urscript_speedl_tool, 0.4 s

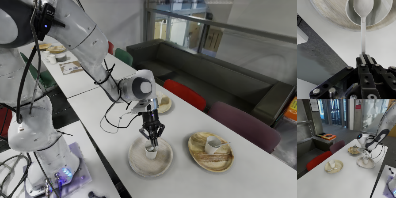R 44 591 398, 16 81 -57, 95 2 30, 5. Camera 765, 2 63 78, 100 -3 0

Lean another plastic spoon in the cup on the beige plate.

speedl(in_tool([0.038, -0.001, 0.041, -0.01, -0.03, 0.00]), a=5)
rq_move(255)
